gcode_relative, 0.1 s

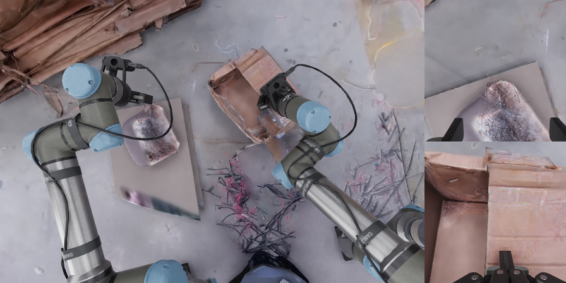R 654 -173 147, 49 22 -84, 40 -92 -1, 0. L 734 250 263, 4 -3 -100, -43 -90 1, 88. Camera 511 -35 1110, 2 9 -100, -27 -96 -10

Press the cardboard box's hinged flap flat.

T1 G91 G1 X-0.1 Y0.0 Z-0.5
